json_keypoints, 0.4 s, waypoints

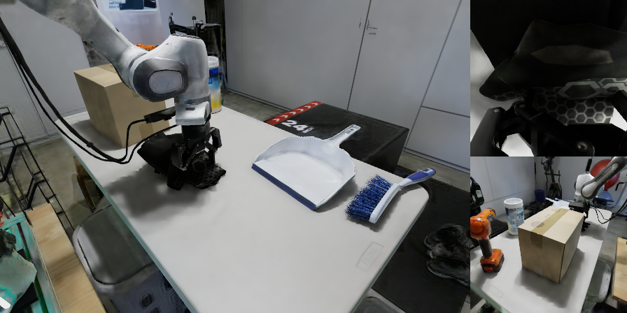R 489 -87 14, -3 -2 -100, 100 6 -3, 88. Camera 165 -593 434, 57 62 -54, 73 -69 -3
{"arm": {"points": [493.0, -84.1, 133.7, 435.1, -90.1, 15.6, 543.3, -83.6, 12.0]}}

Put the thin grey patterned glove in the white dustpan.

{"arm": {"points": [490.6, -84.6, 131.3, 436.0, -88.9, 11.5, 544.1, -80.7, 11.1]}}
